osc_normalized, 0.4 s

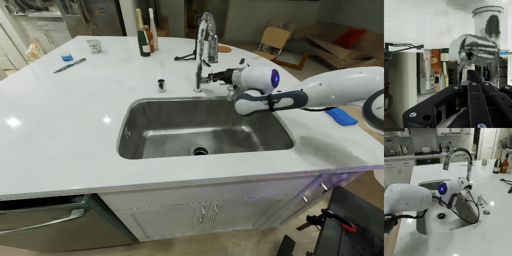R 929 -224 912, 95 -5 -31, 6 100 0, 0. Camera 445 428 1277, 49 -53 -69, -71 -70 3

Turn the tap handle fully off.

[-0.187, 0.170, 0.065, 0.029, 0.316, -0.056, 0.99]
